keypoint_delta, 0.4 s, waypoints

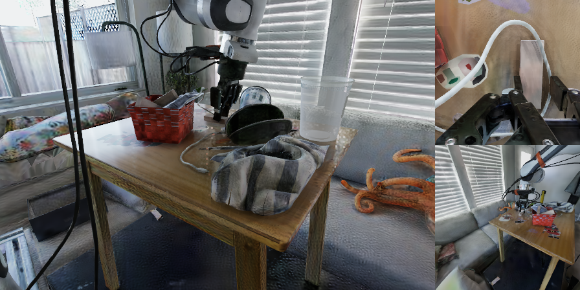R 8 199 715, -23 97 9, 53 4 84, 37. Camera 218, 0 38 93, 100 1 0

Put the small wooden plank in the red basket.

R495501497502501491508503498
